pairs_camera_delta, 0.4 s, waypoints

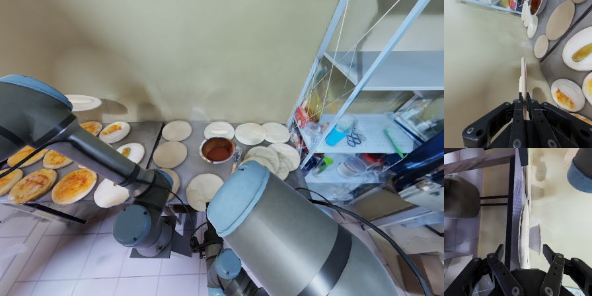R -64 291 743, -19 -62 76, -5 -77 -64, 88. L -762 -188 672, 55 -39 74, -19 80 56, 10. Camera 771, -1 -62 -78

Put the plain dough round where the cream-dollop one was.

R: position x=+0 y=-1 z=+0 rotation rx=+0.0 ry=-0.3 rz=-0.1 grip=-40 | L: grip=-10
